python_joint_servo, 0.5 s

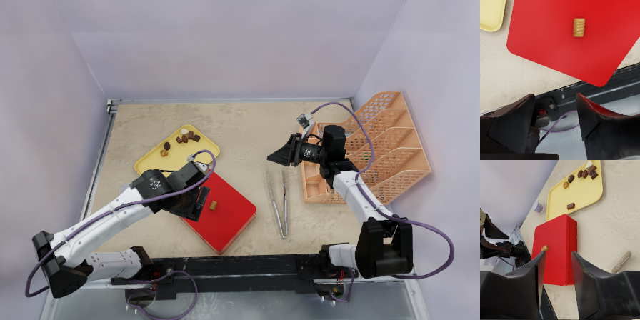R joints 5 75 49 2 -56 24, 316 -127 224, 43 87 -24, 56 -47 -68, 35. L joints -53 69 70 -73 -11 -29, 146 145 189, 32 -12 -94, -36 -93 -1, 60. Camera -144 10 979, 51 -3 -86, -3 -100 2
right.servo_j([0.086, 1.308, 0.850, 0.041, -0.981, 0.415])
right.gripper.move(0.035)
left.servo_j([-0.917, 1.208, 1.220, -1.273, -0.191, -0.514])
left.gripper.move(0.060)

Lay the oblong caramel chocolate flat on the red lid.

left.servo_j([-0.924, 1.196, 1.225, -1.292, -0.203, -0.529])
